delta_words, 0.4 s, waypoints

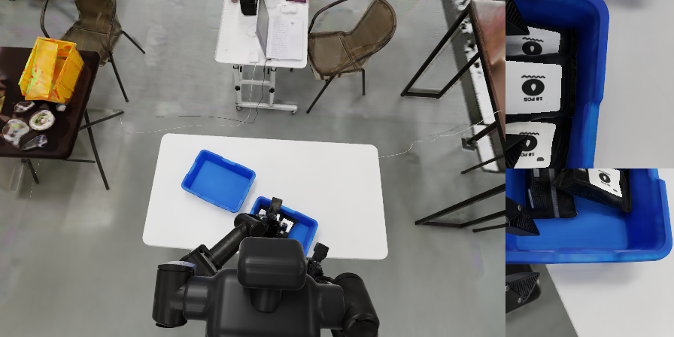R 238 1453 139, 1 93 38, 89 16 -42, 45. L 104 1462 318, 12 93 34, 94 0 -34, 104. Camera 1507, 1 93 37, 100 -1 0

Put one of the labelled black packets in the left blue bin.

R right 0 tipaway 0 open 1 L right 3 down 3 near 1 cw 1 close 59
